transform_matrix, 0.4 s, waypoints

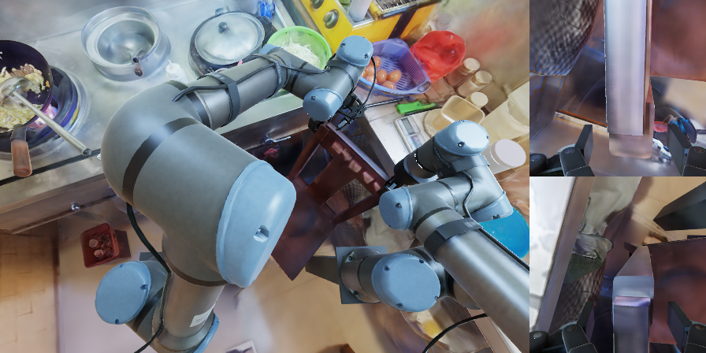R 261 -397 74, -3 -4 -100, -63 77 -1, 65. L 488 -207 77, 0 -1 -100, -64 77 -1, 65. Camera 68 12 765, 32 -2 -95, -3 -100 2
right matrix: -0.773 -0.634 -0.034 0.261 -0.633 0.773 -0.035 -0.397 0.049 -0.006 -0.999 0.074; gripper: 0.065
left matrix: -0.769 -0.640 0.000 0.488 -0.640 0.769 -0.008 -0.207 0.005 -0.006 -1.000 0.077; gripper: 0.065

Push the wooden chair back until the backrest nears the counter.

right matrix: -0.773 -0.633 -0.035 0.253 -0.632 0.774 -0.034 -0.385 0.049 -0.005 -0.999 0.070; gripper: 0.064
left matrix: -0.768 -0.640 -0.004 0.497 -0.640 0.768 -0.006 -0.217 0.007 -0.002 -1.000 0.071; gripper: 0.064
